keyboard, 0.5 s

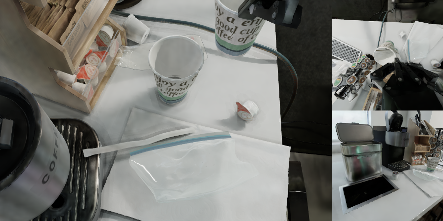R 105 313 298, -25 95 21, -8 19 -98, 2. Camera 550, 1 89 45, 100 -1 0

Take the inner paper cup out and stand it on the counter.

> d6 f59 w3
